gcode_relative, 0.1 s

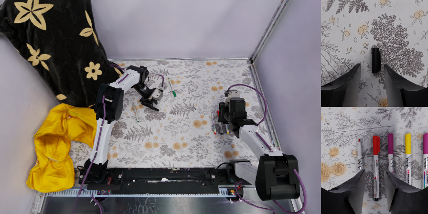R 293 -296 83, 72 0 -69, 0 -100 0, 28. L 383 62 35, -33 -62 -71, -88 48 -1, 34. Camera -170 11 972, 50 2 -87, 0 -100 -2

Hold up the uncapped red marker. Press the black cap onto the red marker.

T1 G91 G1 X0.5 Y9.3 Z-13.1 A0.1 B-0.8 C0.2 S28.3
T2 G91 G1 X0.2 Y0.0 Z-0.7 A0.0 B0.0 C0.0 S34.4
